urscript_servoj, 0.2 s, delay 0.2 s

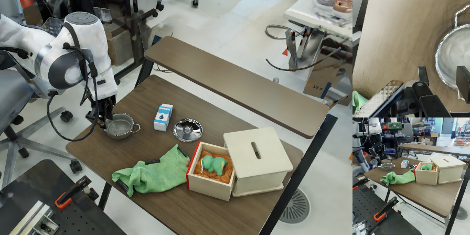R joints 59 28 -34 -125 27 145 69, 503 226 101, -3 1 -100, 90 44 -2, 36. Camera 224 -341 805, 47 46 -76, 70 -72 0
servoj([1.0243, 0.4851, -0.5917, -2.1781, 0.4628, 2.5259, 1.2079])
rq_move(151)

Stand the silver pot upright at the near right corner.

servoj([1.0367, 0.4935, -0.5986, -2.1855, 0.4616, 2.5635, 1.2270])
rq_move(153)
